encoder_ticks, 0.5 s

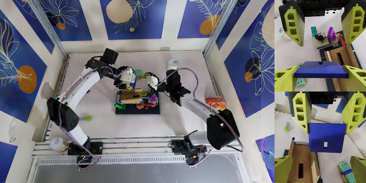R joints 25 77 45 12 -47 -34, 294 -35 230, 28 93 -23, 92 -20 33, 84. L joints -29 97 96 -58 36 73, 308 20 253, 7 -71 -70, -92 23 -33, 65. Camera -169 -15 949, 51 1 -86, -2 -100 -2
2337,2921,2562,2188,1519,1661,84,1715,3150,3143,1384,2459,2884,65

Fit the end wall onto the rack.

2323,2891,2546,2165,1536,1653,85,1715,3147,3139,1389,2459,2884,25
